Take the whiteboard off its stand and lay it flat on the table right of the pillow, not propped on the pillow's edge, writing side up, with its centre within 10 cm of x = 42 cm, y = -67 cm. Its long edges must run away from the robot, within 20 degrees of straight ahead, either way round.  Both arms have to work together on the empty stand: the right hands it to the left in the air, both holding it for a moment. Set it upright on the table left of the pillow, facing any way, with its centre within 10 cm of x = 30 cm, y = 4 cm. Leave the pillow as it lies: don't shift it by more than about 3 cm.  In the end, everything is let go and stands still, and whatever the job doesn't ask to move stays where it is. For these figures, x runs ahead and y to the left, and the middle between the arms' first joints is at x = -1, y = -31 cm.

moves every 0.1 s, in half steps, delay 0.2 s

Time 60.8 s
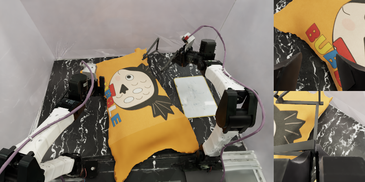C558 R550657405433533566569497572005 L452664366514545588599500484066

R418496412498470498496 L552454494476508509500
R420494414498470498496 L552452494476508509494
R420492414500470498496 L552454492476510509494
R424490414500470500496 L551456490476508509500
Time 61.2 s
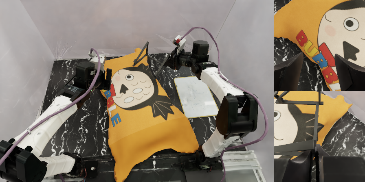C558 R537655396425533557560497580005 L462654367520552583597501476061

R449496432500476500496 L531478487480504507500
R457496436500478500496 L527482487480504507495
R463498440500480500496 L521486487482504507495
R461498440500480500496 L526476493484504507500
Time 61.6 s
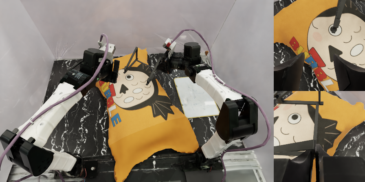C558 R525654388419533549551497586005 L472645368524557579595502470056

R461496440500480500496 L526476493486504505500
R469494444500482500496 L523484489486504505500
R480496451500486500496 L512492491488502503500
R484498455500488500496 L508496490488500503500
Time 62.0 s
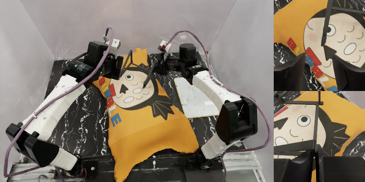C558 R519653383416533544545497589005 L476640368525561575594502467052

R486500457500488500496 L508496490490500504500
R486498459500488500496 L512492493492502502500
R486498459500488500496 L514490493492502502500
R486496459500488500496 L512490495492502502500
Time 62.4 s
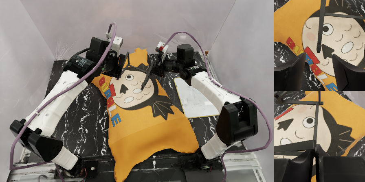C558 R516653381415533541543497590005 L478639368525564573594503465052

R490496461500490500496 L510494494494500502500
R496496466500490500496 L506500494494500502500
R500496468500492500496 L502506492494500502500
R503498470500494500496 L500504494
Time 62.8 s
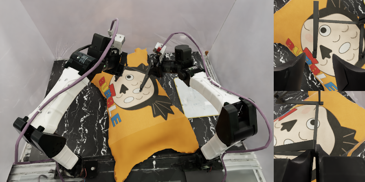C558 R514653379414533539540497591005 L480637368526565572593503464052

R503498470500494500496 L500502496
R503498472500494500496
R501496476500494500496
R499496484500494500496
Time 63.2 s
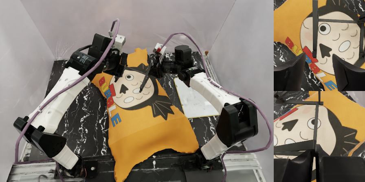C558 R514653378414533539540498592005 L479637367525566571593503464052

R498504490
R498508496
R500508498
hold
